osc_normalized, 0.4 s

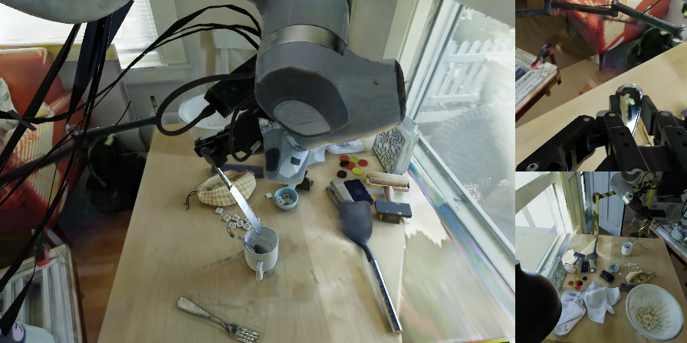R 454 71 353, -45 72 -53, 85 53 0, 26. Camera 322 -356 694, 36 64 -68, 86 -51 -2

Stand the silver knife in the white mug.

[0.026, 0.003, -0.078, 0.101, 0.067, 0.014, 1.00]
